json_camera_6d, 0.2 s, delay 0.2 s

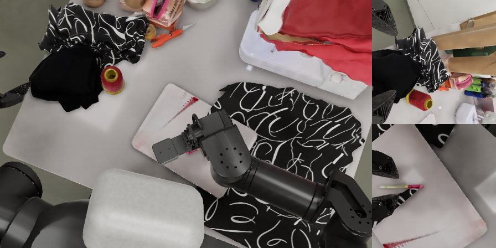R 49 54 1276, 0 18 98, -40 -90 16, 28. L -395 -135 1182, 59 -43 68, 67 73 -13, 92. Camera 1303, 0 -18 -98
{"right": {"position": [0.049, 0.054, 1.276], "rotation": [-0.915, 0.397, -0.076, -0.405, -0.900, 0.162], "gripper": 0.028}, "left": {"position": [-0.395, -0.135, 1.182], "rotation": [0.444, -0.533, -0.720, 0.672, 0.730, -0.127], "gripper": 0.092}}

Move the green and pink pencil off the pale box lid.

{"right": {"position": [0.050, 0.056, 1.286], "rotation": [-0.915, 0.395, -0.075, -0.402, -0.901, 0.165], "gripper": 0.028}, "left": {"position": [-0.395, -0.135, 1.182], "rotation": [0.444, -0.533, -0.720, 0.672, 0.730, -0.127], "gripper": 0.092}}
